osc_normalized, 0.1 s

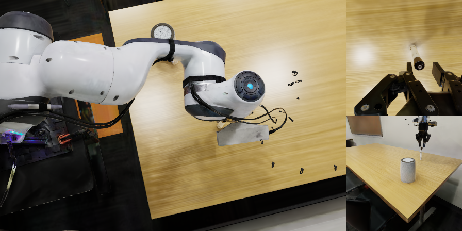R 657 -222 130, -1 1 -100, -99 15 1, 39. Camera 442 -394 1193, 6 21 -98, 96 -28 0

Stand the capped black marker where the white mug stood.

[-0.001, 0.000, -0.026, 0.000, 0.000, 0.000, 0.12]
